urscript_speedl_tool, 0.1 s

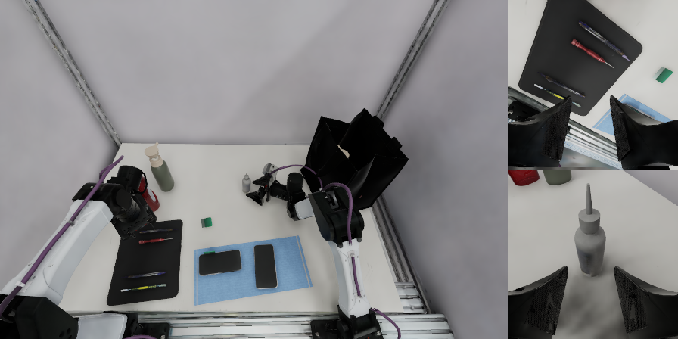R 7 806 540, -92 9 39, 39 1 92, 64. L -329 691 310, -22 94 25, 76 0 66, 49. Camera 842, 2 79 62, 100 -2 0

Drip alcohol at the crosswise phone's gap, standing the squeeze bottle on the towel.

speedl(in_tool([-0.009, 0.003, 0.042, 0.00, 0.00, 0.00]), a=5) # right
rq_move(65) # right
speedl(in_tool([0.000, 0.000, 0.000, 0.00, 0.00, 0.00]), a=5) # left
rq_move(107) # left
